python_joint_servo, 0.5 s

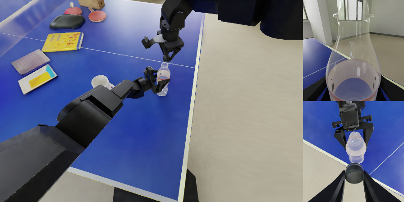R joints -86 3 111 -41 -57 67 41, 662 -39 275, 0 0 -100, 94 35 0, 30. L joints 41 0 -41 20 3 -37 42, 670 -39 142, 50 -87 1, -87 -50 0, 60. Torso joints 0. Base. Camera 219 23 668, 50 1 -86, 1 -100 -1
right.servo_j([-1.497, 0.060, 1.936, -0.711, -0.993, 1.171, 0.713])
right.gripper.move(0.030)
left.servo_j([0.719, -0.008, -0.709, 0.354, 0.044, -0.639, 0.737])
left.gripper.move(0.060)
torso.move(0.000)
base.move(0.000, 0.000, 0.000)

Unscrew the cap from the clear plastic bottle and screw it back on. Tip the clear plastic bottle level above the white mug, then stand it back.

right.servo_j([-1.491, 0.052, 1.930, -0.705, -0.992, 1.170, 0.713])
right.gripper.move(0.000)
left.servo_j([0.715, -0.014, -0.706, 0.366, 0.047, -0.639, 0.717])
left.gripper.move(0.019)
